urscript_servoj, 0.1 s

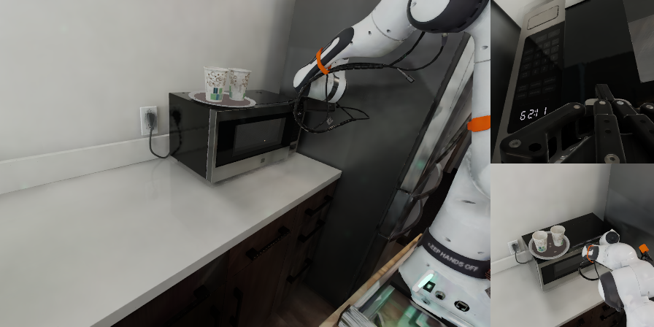R joints 15 19 -29 -118 24 174 -14, 707 -196 259, 59 -22 -78, 33 94 -1, 0. Camera -18 664 489, 70 -58 -42, -59 -80 12
servoj([0.2661, 0.3352, -0.5055, -2.0671, 0.4231, 3.0446, -0.2478])
rq_move(255)

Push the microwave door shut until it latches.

servoj([0.2700, 0.3743, -0.5039, -2.0144, 0.4264, 3.0358, -0.2312])
